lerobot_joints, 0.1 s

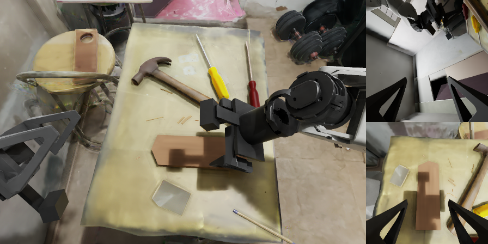R joints -45 -53 83 111 -29 -34 28, 415 -45 81, 5 56 -82, 100 -7 1, 86. L joints -1 74 -50 -114 -77 19 -48, 383 185 237, 48 -84 25, 66 16 -73, 89. Camera 251 24 513, 44 -1 -90, -2 -100 0
{"right_j1.pos": -45.3, "right_j2.pos": -52.5, "right_j3.pos": 83.1, "right_j4.pos": 110.9, "right_j5.pos": -28.6, "right_j6.pos": -34.0, "right_j7.pos": 28.3, "right_grip.pos": 95, "left_j1.pos": -0.7, "left_j2.pos": 73.9, "left_j3.pos": -49.5, "left_j4.pos": -113.8, "left_j5.pos": -77.0, "left_j6.pos": 19.4, "left_j7.pos": -48.0, "left_grip.pos": 98}

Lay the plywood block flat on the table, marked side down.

{"right_j1.pos": -45.8, "right_j2.pos": -52.9, "right_j3.pos": 82.7, "right_j4.pos": 111.4, "right_j5.pos": -29.4, "right_j6.pos": -34.8, "right_j7.pos": 29.0, "right_grip.pos": 96, "left_j1.pos": -1.8, "left_j2.pos": 73.9, "left_j3.pos": -48.8, "left_j4.pos": -114.0, "left_j5.pos": -77.2, "left_j6.pos": 19.4, "left_j7.pos": -47.5, "left_grip.pos": 100}
